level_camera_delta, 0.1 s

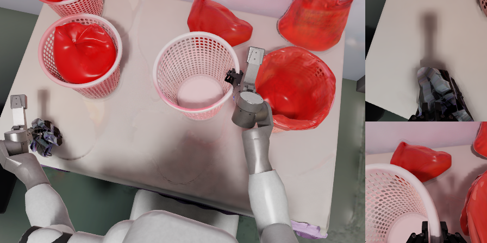R 182 1042 475, 1 67 74, 97 17 -17, 17. L -556 1220 322, -19 89 43, 98 14 14, 10. Camera 1355, 0 96 28, 100 0 0

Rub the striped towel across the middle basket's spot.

R500500500500500500483 L500519502500500500490
